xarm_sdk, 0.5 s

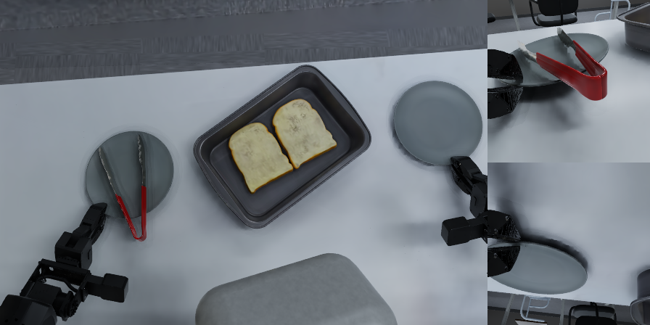R 402 -449 17, 74 16 -65, 63 14 76, 7. L 315 342 23, 74 -22 -63, -61 17 -78, 7. Camera 156 35 1123, 23 -1 -97, -3 -100 0
right.set_servo_cartesian([402.2, -449.4, 17.2, 130.3, -0.2, 102.3])
right.set_gripper_position(63)
left.set_servo_cartesian([315.3, 341.8, 22.8, -129.1, -0.3, -106.0])
left.set_gripper_position(60)

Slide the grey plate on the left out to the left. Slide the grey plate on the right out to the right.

right.set_servo_cartesian([403.4, -456.7, 20.1, 130.1, 0.3, 101.8])
right.set_gripper_position(0)
left.set_servo_cartesian([315.1, 349.3, 20.0, -129.8, 0.0, -105.6])
left.set_gripper_position(0)
